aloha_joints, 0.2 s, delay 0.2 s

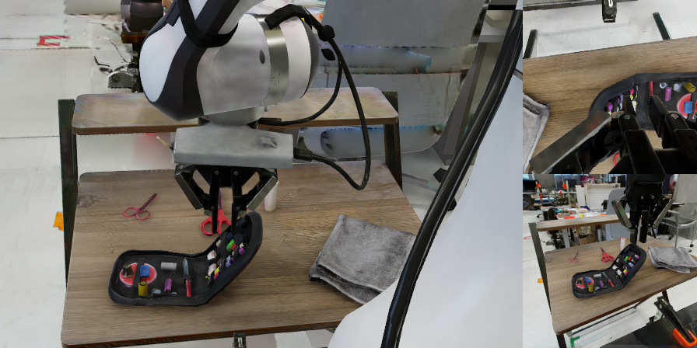R joints 8 4 12 -140 -1 143 24, 448 163 171, -3 1 -100, 7 100 0, 21. Camera -254 204 704, 83 -10 -54, -9 -99 5
[0.141, 0.063, 0.202, -2.450, -0.009, 2.494, 0.417, 0.24]

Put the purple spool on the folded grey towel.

[0.197, 0.269, 0.196, -2.318, -0.105, 2.574, 0.570, 0.25]
